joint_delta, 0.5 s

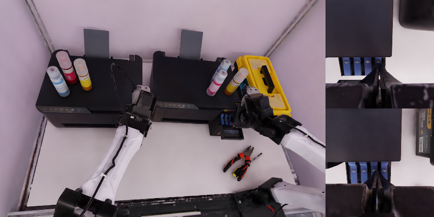R joints 16 72 51 -30 19 21, 313 -261 143, 65 -15 -74, -20 -98 2, 0. L joints -29 91 68 -33 -13 -17, 349 141 143, 60 -10 -80, -14 -99 1, 0. Camera 36 211 821, 46 -22 -86, -20 -97 15

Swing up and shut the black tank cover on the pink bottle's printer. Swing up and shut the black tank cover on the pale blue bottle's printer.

R526478583326480532500 L500461558363500496500
